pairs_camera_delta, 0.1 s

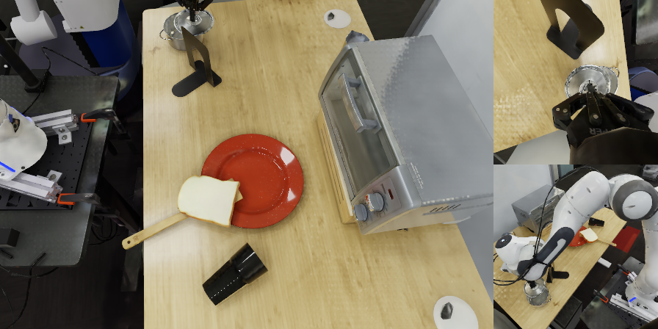R -158 -438 933, -11 48 87, -98 -21 0, 3. Camera 747, 0 -44 -90

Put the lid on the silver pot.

position x=-5 y=-1 z=+2 rotation rx=+0.0 ry=+0.1 rz=+0.2 grip=-3
